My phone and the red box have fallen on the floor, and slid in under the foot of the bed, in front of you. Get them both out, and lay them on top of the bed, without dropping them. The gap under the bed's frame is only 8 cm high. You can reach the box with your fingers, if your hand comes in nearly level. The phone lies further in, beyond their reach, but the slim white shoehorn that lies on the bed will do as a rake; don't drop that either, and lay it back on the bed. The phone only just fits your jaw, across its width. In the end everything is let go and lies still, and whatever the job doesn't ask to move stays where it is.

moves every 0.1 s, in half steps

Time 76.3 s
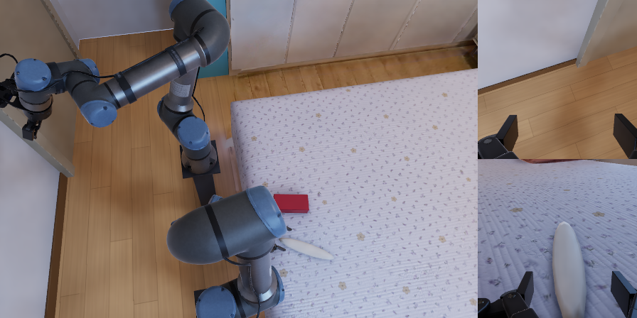C562 R547797321589532467465500406080 L337718396454588510517498599087

R490468503500500500514
R492476503
R496486502
hold
hold
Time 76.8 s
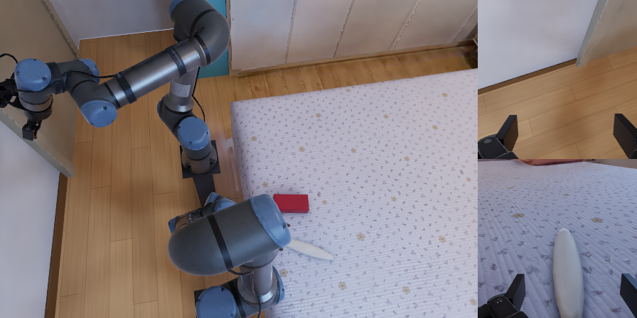C562 R546793322589532467465500406088 L337718396454588510517498599087

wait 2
R481504506
R428514517496502500500
R359524522492504497500
R306526512491506491500
R292522493494506483500
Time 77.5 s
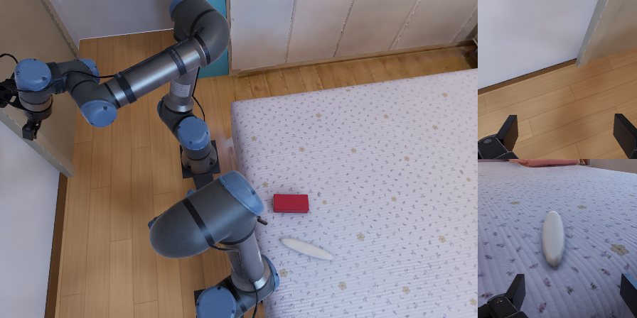C562 R520797324589528463463497407088 L337718396454588510517498599087

R313514477496504481500
R372508475497504486500
R439502484499502492500
R484502494
hold
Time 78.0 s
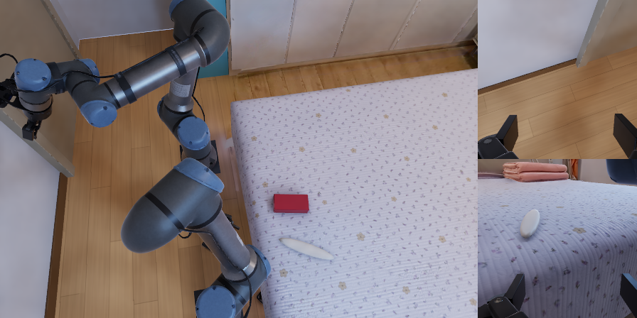C562 R499798321590520461461499408088 L337718396454588510517498599087

hold
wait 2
R500506502
R495522508500502502500
R488546515502504502500
R482574522502506502500
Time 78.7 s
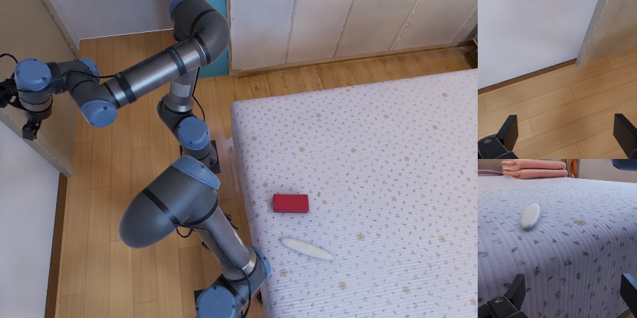C562 R497804323589521460459499409088 L337718396454588510517498599087

R479600524502508502500
R481624526502510502500
R485648525502512504500
R494670521502512502500
R503690512502514504500
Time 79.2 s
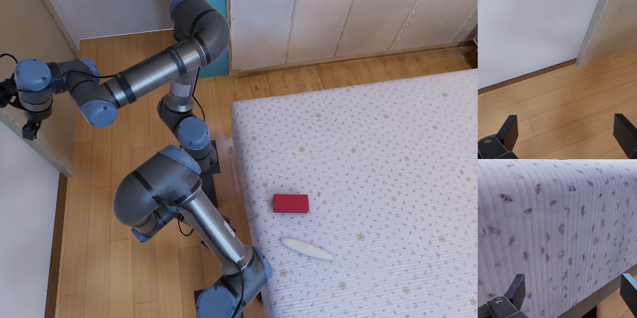C562 R494836328585524453452500412088 L337718396454588510517498599087

R516706500502514502500
R530714483502514504500
R543718468502514504500
R553716451502514504500
R561710436502514504500
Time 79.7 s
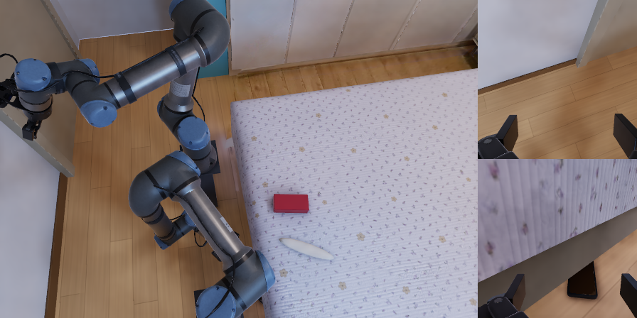C562 R502885322579527445443500418088 L337718396454588510517498599087

R568696423502514502500
R571678415504514502500
R567656412504512502500
R561632414502510502500
R552604423500508502500
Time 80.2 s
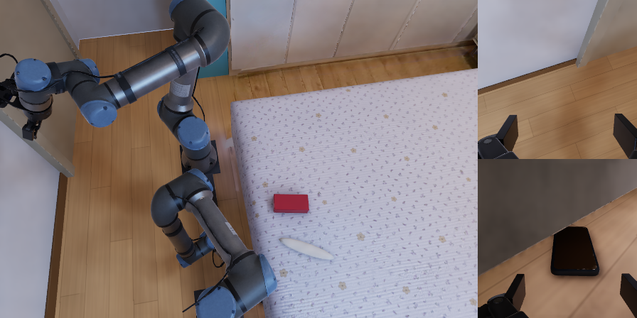C562 R516919305573530439436500423088 L337718396454588510517498599087

R540576440
R524544462
R510520483
R502504496
hold
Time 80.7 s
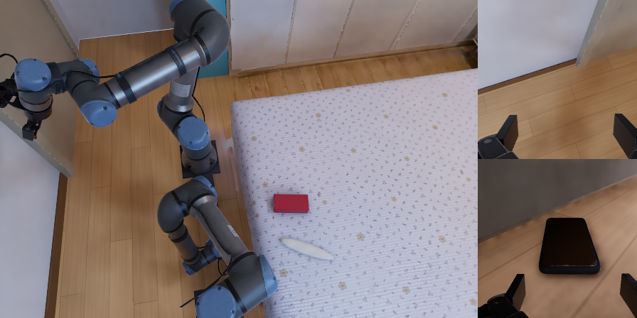C562 R522930297572530437434500425088 L337718396454588510517498599087

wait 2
R507508493
R513516487
R518522484
R520520484
R520516482
R514510485
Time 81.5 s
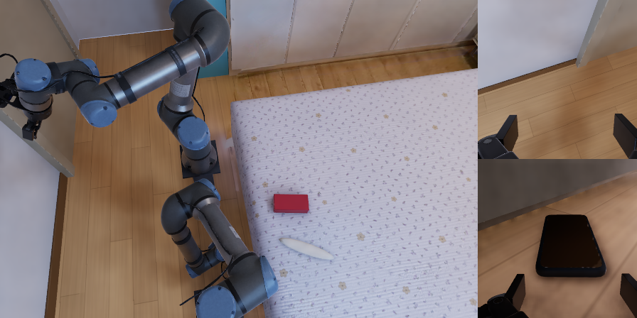C562 R526933293572530437434500425088 L337718396454588510517498599087

R514506485
R518506486
R515504488
R515502488
R516500486
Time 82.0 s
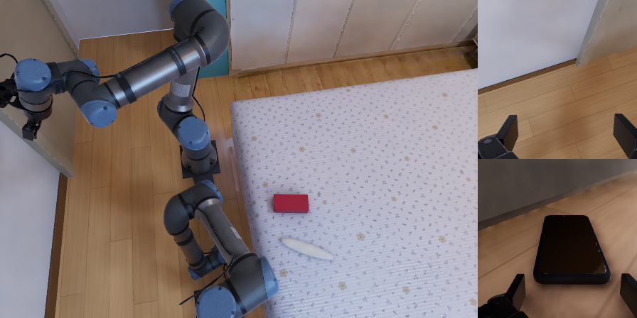C562 R529935291572530437434500425088 L337718396454588510517498599087

R520500482
R516500484
R513500487
R513500487
R513498487
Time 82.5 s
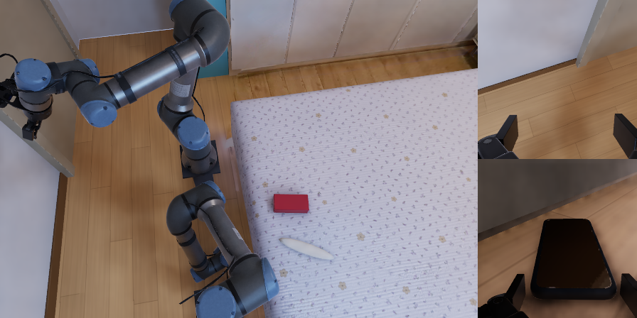C562 R532935288572530437434500425088 L337718396454588510517498599087

R511498489
R509498491
R509500491
R509500491
R509500493
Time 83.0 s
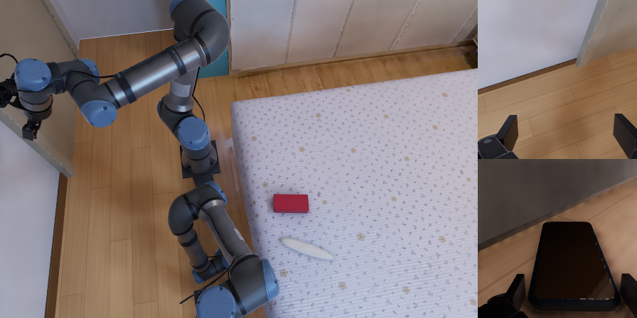C562 R534935286572530437434500425088 L337718396454588510517498599087

R507500493
R507498493
R507498493
R507498495
R505500494
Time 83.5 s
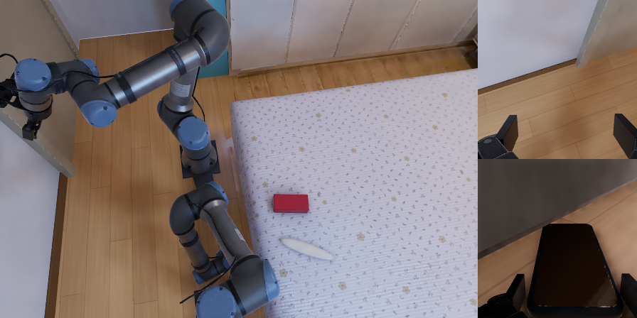C562 R535934285572530437434500425088 L337718396454588510517498599087

R505500494
R505500494
R505500494
R505500494
R505500494
